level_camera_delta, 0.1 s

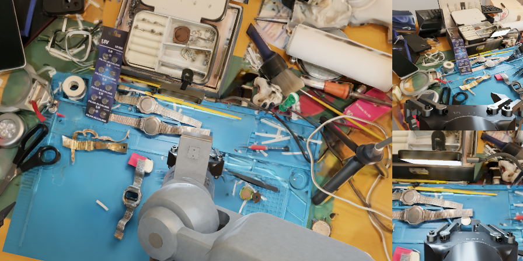R 10 759 150, 10 85 51, 98 0 -20, 18. L -322 646 63, 49 57 66, 81 0 -59, 103. Camera 770, 0 98 22, 100 0 0

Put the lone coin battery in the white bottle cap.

R515497497500500499492
